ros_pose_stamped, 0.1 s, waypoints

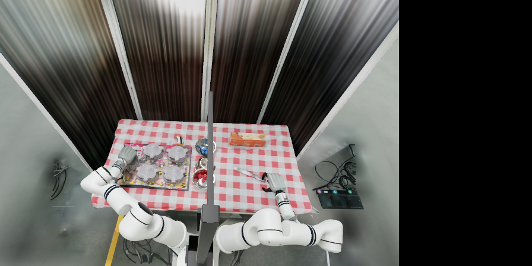R 337 -329 96, 16 62 -77, 97 5 24, 39, tips -24 96 116, -39 127 137, -35 88 77, -47 85 61, -66 89 51. L 442 461 61, 7 18 -98, 91 -40 -1, 93, tips 9 76 135, 22 155 141, 29 86 94, 42 85 73, 60 88 60. Camera -195 20 1352, 56 2 -83, 7 -100 2
right_pose: {position: {x: 0.3365, y: -0.3290, z: 0.0960}, orientation: {x: -0.617, y: -0.709, z: -0.304, w: 0.155}}
right_gripper: {position: 0.0387}
right_thumb: {thumb_x: -0.0242, thumb_y: 0.0957, thumb_z: 0.1162}
right_index: {index_x: -0.0394, index_y: 0.1267, index_z: 0.1375}
right_middle: {middle_x: -0.0348, middle_y: 0.0879, middle_z: 0.0769}
right_ring: {ring_x: -0.0473, ring_y: 0.0848, ring_z: 0.0614}
right_little: {little_x: -0.0661, little_y: 0.0894, little_z: 0.0506}
left_pose: {position: {x: 0.4419, y: 0.4608, z: 0.0611}, orientation: {x: -0.834, y: -0.543, z: -0.079, w: 0.056}}
left_gripper: {position: 0.0926}
left_thumb: {thumb_x: 0.0087, thumb_y: 0.0761, thumb_z: 0.1347}
left_index: {index_x: 0.0218, index_y: 0.1549, index_z: 0.1415}
left_middle: {middle_x: 0.0288, middle_y: 0.0858, middle_z: 0.0943}
left_ring: {ring_x: 0.0417, ring_y: 0.0853, ring_z: 0.0727}
left_little: {little_x: 0.0596, little_y: 0.0882, little_z: 0.0604}

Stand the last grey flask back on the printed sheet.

right_pose: {position: {x: 0.3363, y: -0.3292, z: 0.0962}, orientation: {x: -0.617, y: -0.708, z: -0.307, w: 0.155}}
right_gripper: {position: 0.0447}
right_thumb: {thumb_x: -0.0238, thumb_y: 0.0964, thumb_z: 0.1151}
right_index: {index_x: -0.0394, index_y: 0.1258, index_z: 0.1373}
left_pose: {position: {x: 0.4414, y: 0.4622, z: 0.0589}, orientation: {x: -0.829, y: -0.552, z: -0.075, w: 0.052}}
left_gripper: {position: 0.0989}
left_thumb: {thumb_x: 0.0087, thumb_y: 0.0760, thumb_z: 0.1348}
left_index: {index_x: 0.0219, index_y: 0.1547, index_z: 0.1415}
